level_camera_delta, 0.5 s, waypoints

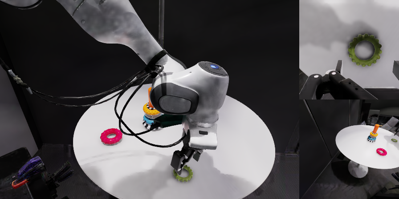R 114 482 422, -8 99 8, 77 2 64, 83. Camera 537, -1 48 88, 100 2 0

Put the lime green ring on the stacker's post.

R493549512501483500499
